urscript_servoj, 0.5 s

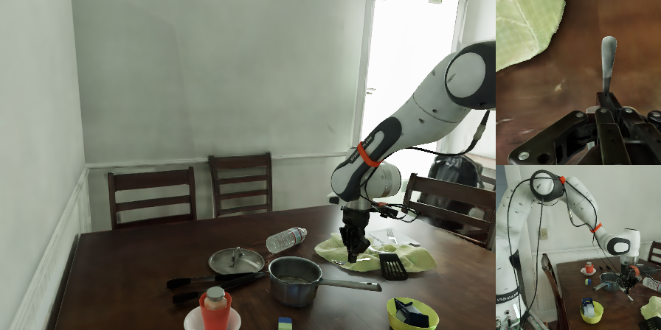R joints -39 30 2 -112 -1 141 -88, 486 -369 90, -3 1 -100, -80 60 3, 6. Camera 185 565 578, 60 -77 -22, -79 -62 3
servoj([-0.6806, 0.5261, 0.0410, -1.9555, -0.0123, 2.4546, -1.5428])
rq_move(238)

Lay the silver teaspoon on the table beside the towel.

servoj([-0.6806, 0.6535, 0.0427, -1.9072, -0.0054, 2.5584, -1.5365])
rq_move(254)
